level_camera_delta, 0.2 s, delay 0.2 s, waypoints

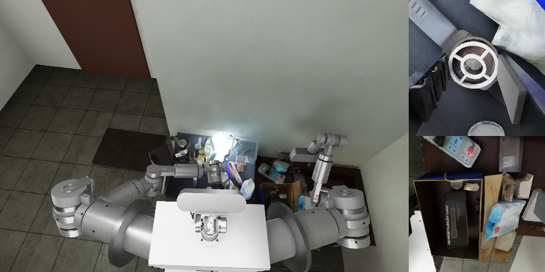R 559 1266 568, 1 100 -2, 100 -1 -4, 96. L 89 1455 562, 12 99 11, 69 -1 -73, 38. Camera 1486, 0 86 52, 100 0 0

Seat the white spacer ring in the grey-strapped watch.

L500504501500501500497
